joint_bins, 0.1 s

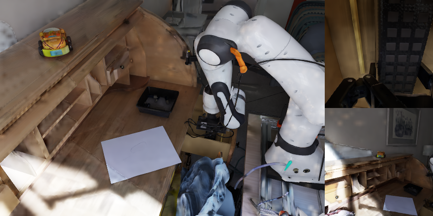R joints 2 54 -31 -146 -23 199 94, 289 -252 -142, -8 -29 -95, 100 0 -9, 60. Camera 266 716 803, 22 -73 -65, -96 -29 0

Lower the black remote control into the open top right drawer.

131 123 125 125 128 126 127 62
